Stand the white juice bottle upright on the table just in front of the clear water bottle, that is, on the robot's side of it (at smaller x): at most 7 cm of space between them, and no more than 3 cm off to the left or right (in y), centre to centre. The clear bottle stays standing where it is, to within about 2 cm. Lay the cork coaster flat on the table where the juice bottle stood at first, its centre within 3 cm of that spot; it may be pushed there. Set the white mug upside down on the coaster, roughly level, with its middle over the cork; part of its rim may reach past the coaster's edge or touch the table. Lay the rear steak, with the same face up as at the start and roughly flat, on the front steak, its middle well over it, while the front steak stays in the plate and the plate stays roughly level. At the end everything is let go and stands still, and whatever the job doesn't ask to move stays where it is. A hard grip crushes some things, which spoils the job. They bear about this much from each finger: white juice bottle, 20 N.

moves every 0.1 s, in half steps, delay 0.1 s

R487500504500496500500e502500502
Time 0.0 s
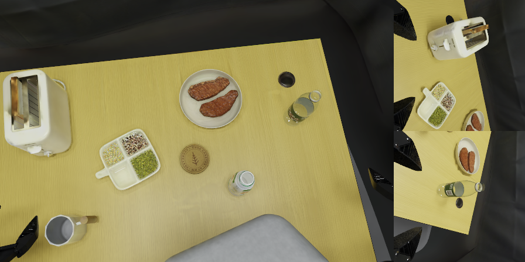C574 R617695290460558571587500549093e596676177 L396697258521560577597499475092e445676155

R451504514500484500500e509502510
R401506524498466498500e519502517
R356506525499450496500e526504527
R325508514499440496500e529504531
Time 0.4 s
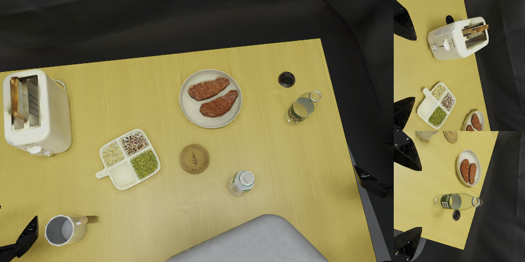C574 R603696293450559563578500563093e599676179 L396697258521560577597499475092e445676155

R309510493498436498500e531502533
R307512469498432498500e531500533
R321512444497432495500e529500533
R345510430497438495500e525498530
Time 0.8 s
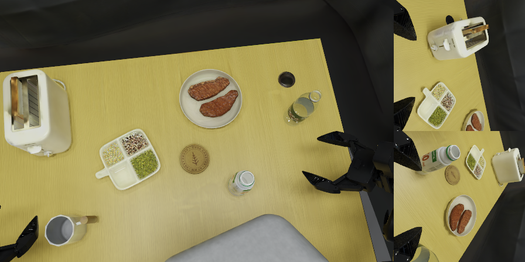C574 R566699290429562534542499591093e605677186 L396697258521560577597499475092e445676155

R372508426498448498500e522498524
R407508436498460498500e516496517
R446504457498476498500e510498512
R479500482500490500500e505500505
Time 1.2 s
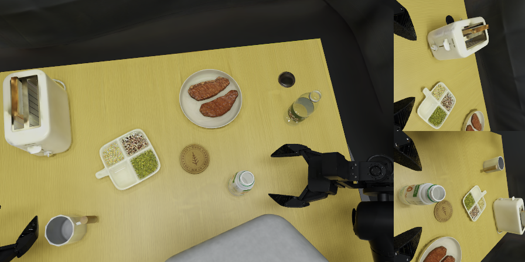C574 R543701277424564508511500599093e609676190 L396697258521560577597499475092e445676155

R495500495
hold
hold
hold
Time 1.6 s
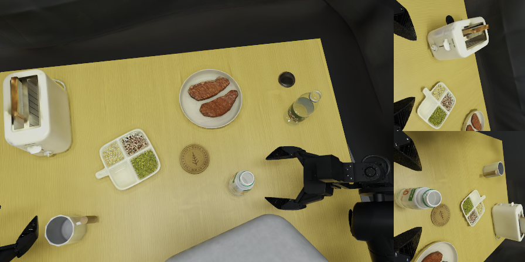C574 R541701275424564506508500600093e609676191 L396697258521560577597499475092e445676155

R496506501500500500494
R488512500500500500494
R484516499500500500489
R482516501500500500489e515492507
R482516501500500500489e517492509
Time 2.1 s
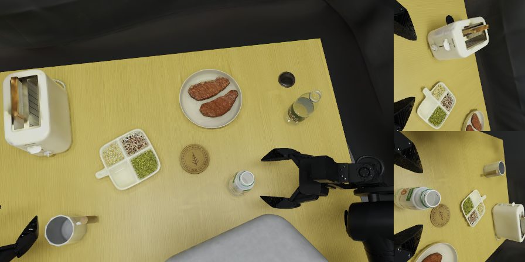C574 R539703276423564507508499600085e609676191 L396697258521560577597499475092e445676155

R482518497498498500489
R482518499498500500489
R484516501500500500489
R488508500500500500489
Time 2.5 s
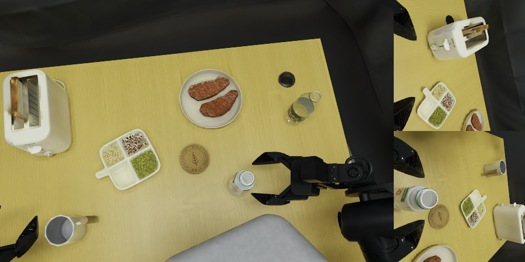C574 R536706276424564506508500600071e611676192 L396697258521560577597499475092e445676155

R489508502500500500489
R487510504500500500490
R489508502500500500494
R496502501500500500489
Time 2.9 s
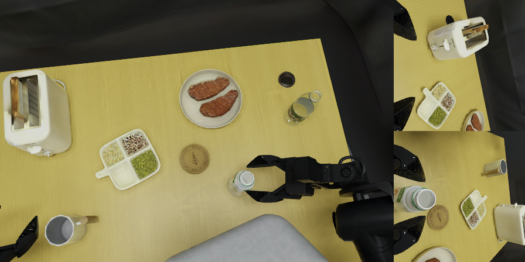C574 R533708276424564506508500600058e610676192 L396697258521560577597499475092e445676155

R500500502500500500489
R500500502500500500489
R500500502500500500489
R500500500500500500489
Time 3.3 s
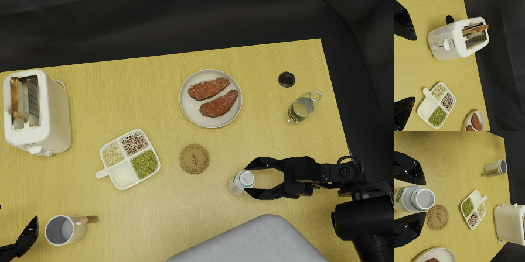C574 R533709276424564506508500600046e610676193 L396697258521560577597499475092e445676155

R500500500500500500489
R500500500500500500489
R500500500500500500489
R500500500500500500489
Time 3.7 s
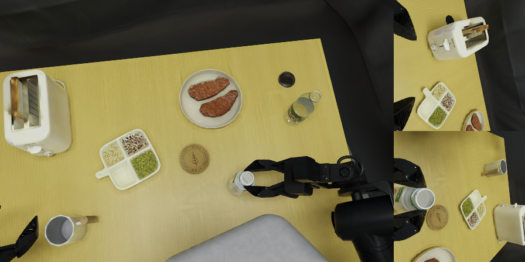C574 R533709276424564506508500600035e610676193 L396697258521560577597499475092e445676155

R500500500500500500494
R500500500500500500494
R500488500500500500494
R500476500500500500504
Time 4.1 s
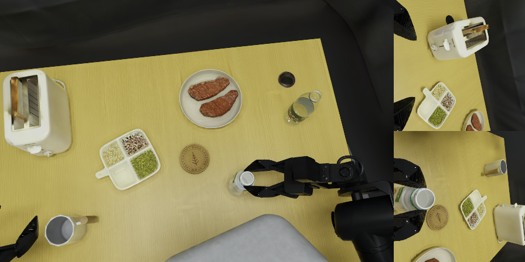C574 R533708276424564506508501600035e610676193 L396697258521560577597499475092e445676155

R500468502
R500468502
R500466502
R500478502
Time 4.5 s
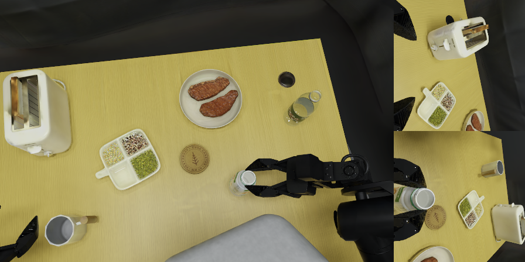C574 R533703276424564505508501600035e611677195 L396697258521560577597499475092e445676155

R500490502
hold
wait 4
R517504521500508498500e498502500
R567514572501528496500e495504505
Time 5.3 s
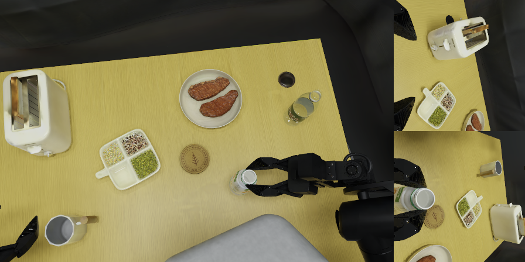C574 R534701276424564506508500600035e611677196 L396697258521560577597499475092e445676155

R633522627501550496500e492508511
R686518652500566498500e489512516
R708510639502570500500e487512516
R692502602501560504500e488510512
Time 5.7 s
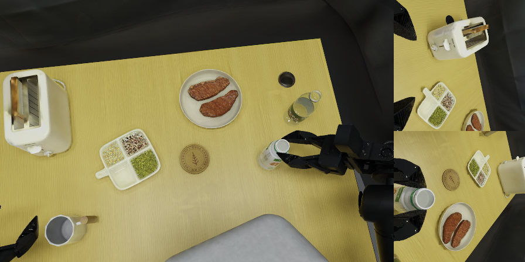C574 R562704300432566532543500590035e610678198 L396697258521560577597499475092e445676155

R632500558501540504500e492506509
R557500523502518502500e495504503
R512502504
R500502500
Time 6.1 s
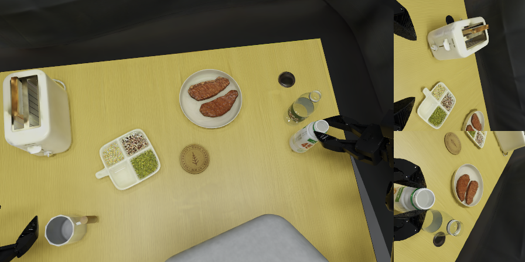C574 R584705311440564548563500578035e608679200 L396697258521560577597499475092e445676155

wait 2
R500508500
R500514500
R498516500
R498518500
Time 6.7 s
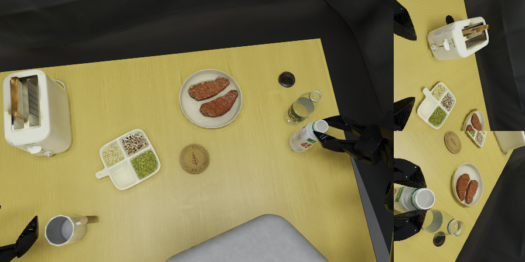C574 R584706311440564548563500578035e608680199 L396697258521560577597499475092e445676155

R500516498
R500514498
R500508498498500500521
R500504498500500500521
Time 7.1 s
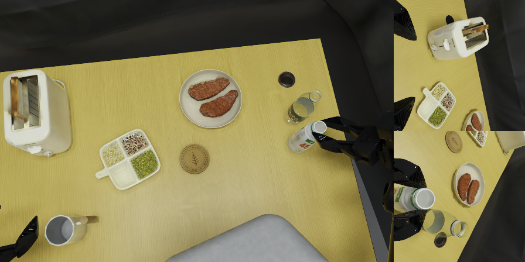C574 R584708311440564548563500578037e607680199 L396697258521560577597499475092e445676155

R500502498500500500517
R500502498498500500507
hold
hold
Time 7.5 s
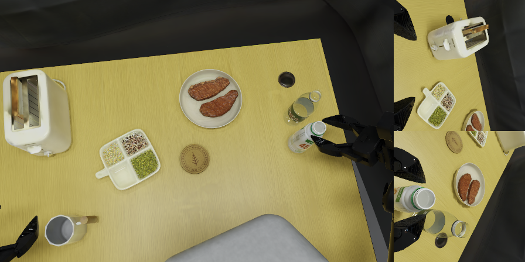C574 R584708311440564548563500578055e607680199 L396697258521560577597499475092e445676155

hold
hold
R505490497500500500537
R510480491500500500537
R514474490502500500529
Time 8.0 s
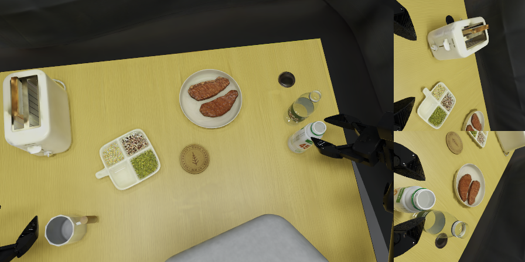C574 R584707311440564548563501578072e607680199 L396697258521560577597499475092e445676155

R514476490500500500512
R516476490
R514474490
R514474490
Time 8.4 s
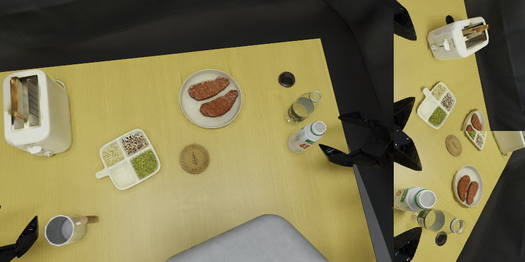C574 R586703309440564548562501578093e609679198 L396697258521560577597499475092e445676155

R514474490
R514474490
R514476490
R509486493
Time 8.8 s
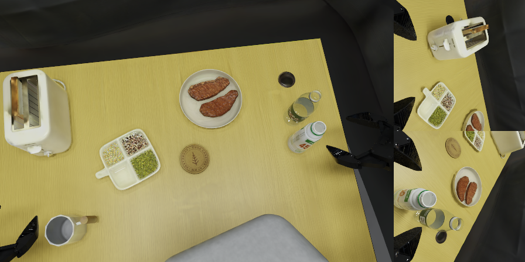C574 R589697306440564548562501578093e611678198 L396697258521560577597499475092e445676155

R504494499
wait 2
L502500502500502500500e496500499
L503502509499508504500e486496500
L507506517501518508500e471494501
